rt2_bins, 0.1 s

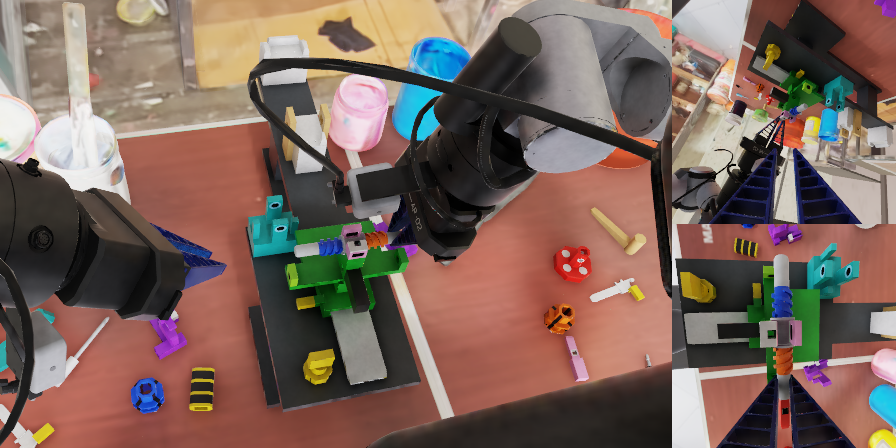R 367 -52 244, 14 26 -96, 99 -3 13, 12. L 310 161 361, 11 -67 -74, 86 43 -27, 18. Camera 38 198 856, 49 -26 -83, -28 -95 14

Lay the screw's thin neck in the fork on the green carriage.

0 128 128 128 128 128 128 188 128 128 128 128 128 128 210
